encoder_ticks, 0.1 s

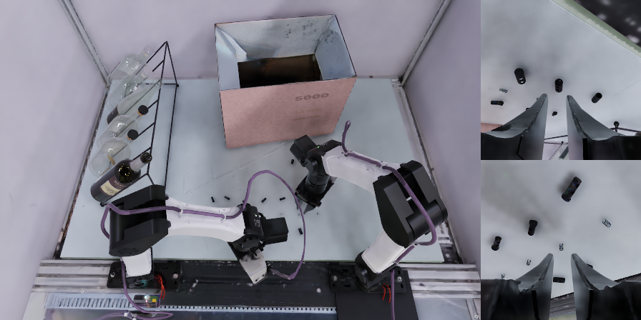R joints 31 95 55 -52 0 69, 200 -148 32, -2 0 -100, -62 -78 1, 19. L joints -78 101 60 -53 -11 68, 118 59 30, 17 11 -98, -56 83 -1, 19. Camera -183 9 954, 51 3 -86, 2 -100 -3
2399,3124,2678,1455,2043,2836,19,1161,3201,2732,1440,1922,2817,19

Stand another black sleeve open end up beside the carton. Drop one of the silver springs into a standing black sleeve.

2399,3122,2674,1463,2042,2835,20,1163,3201,2734,1433,1925,2816,20
